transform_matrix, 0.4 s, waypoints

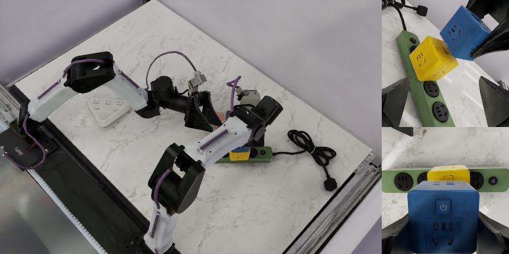R 419 -246 140, 38 45 -81, 71 -70 -5, 60. L 422 -137 109, 36 -92 13, -74 -20 64, 85. Camera -149 -602 1175, 40 40 -83, 71 -70 0
right matrix: 0.593 0.710 0.379 0.419 0.556 -0.702 0.445 -0.246 0.582 -0.054 -0.811 0.140; gripper: 0.060
left matrix: 0.564 -0.745 0.357 0.422 0.324 -0.199 -0.925 -0.137 0.760 0.637 0.129 0.109; gripper: 0.085

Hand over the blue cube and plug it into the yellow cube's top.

right matrix: 0.536 0.737 0.412 0.429 0.559 -0.675 0.481 -0.241 0.633 -0.027 -0.774 0.153; gripper: 0.018
left matrix: 0.563 -0.745 0.357 0.422 0.324 -0.199 -0.925 -0.137 0.760 0.637 0.129 0.109; gripper: 0.086
